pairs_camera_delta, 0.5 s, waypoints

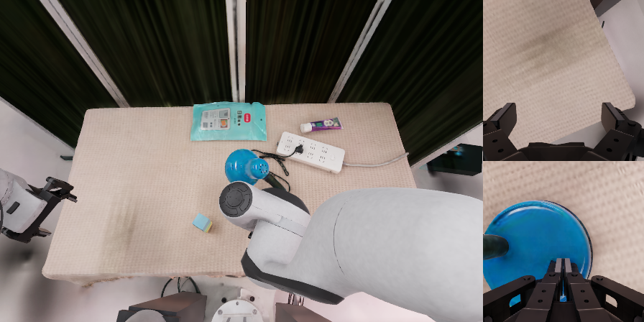R 68 183 783, 24 34 91, -36 90 -24, 1. L -442 132 629, 2 41 91, -47 81 -35, 83. Camera 840, -2 -40 -92

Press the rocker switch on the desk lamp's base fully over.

R: position x=-31 y=-13 z=-54 rotation rx=-0.4 ry=-0.1 rz=+1.1 grip=+42 | L: position x=+0 y=+0 z=+0 rotation rx=+0.0 ry=-0.1 rz=-0.1 grip=+1
